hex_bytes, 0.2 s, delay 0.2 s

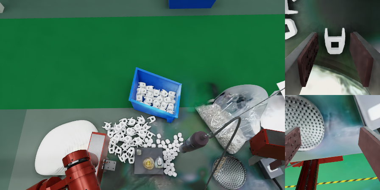R 370 639 29, -5 97 -26, 98 0 -18, 59. L -145 715 30, 0 100 0, -15 0 -99, 33. Camera 739, -1 92 38, 100 1 0

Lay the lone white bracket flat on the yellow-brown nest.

8008008008008008005D58168048057F380E7F7D0A
